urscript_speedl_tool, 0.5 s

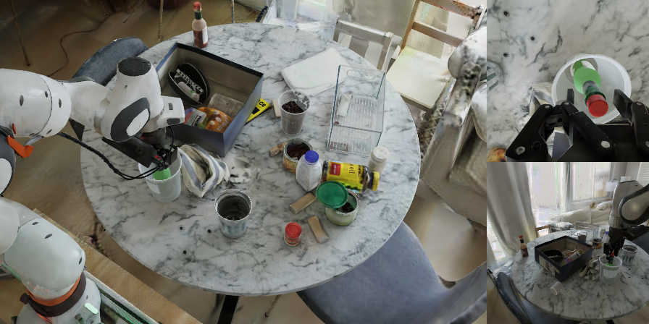R -224 1104 790, 1 100 1, -82 0 57, 55. Camera 1266, 0 82 58, 100 0 0

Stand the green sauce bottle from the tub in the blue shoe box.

speedl(in_tool([0.000, -0.001, 0.000, -0.01, 0.01, 0.00]), a=5)
rq_move(211)
